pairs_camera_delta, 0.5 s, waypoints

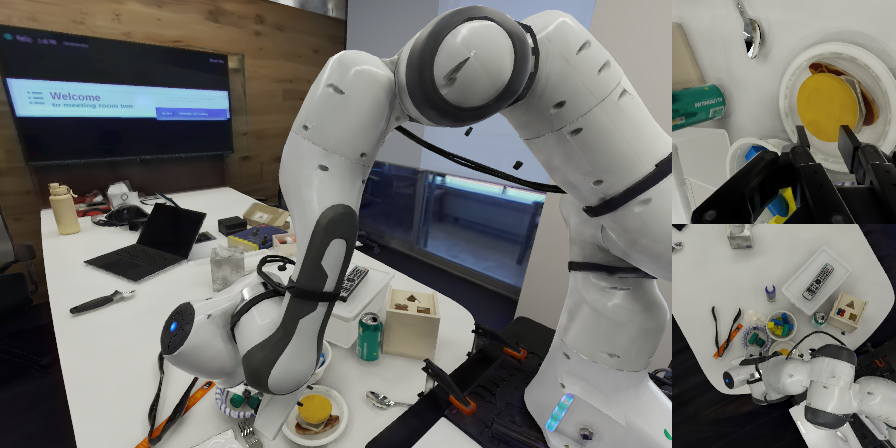R -68 344 663, 42 61 67, -54 76 -35, 29. Camera 641, 3 -94 -33

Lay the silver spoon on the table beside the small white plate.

position x=+143 y=+10 z=+52 rotation rx=-33.0 ry=-10.8 rz=-14.1 grip=+1
